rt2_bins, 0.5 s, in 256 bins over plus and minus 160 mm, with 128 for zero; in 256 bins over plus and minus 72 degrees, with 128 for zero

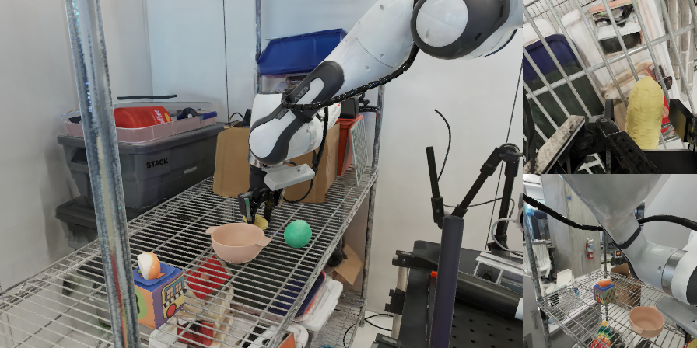R 729 -247 18, 13 -5 -99, 38 92 0, 55. Camera 305 617 469, 41 -85 -31, -90 -44 0

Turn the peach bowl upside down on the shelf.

0 109 152 170 127 127 136 60
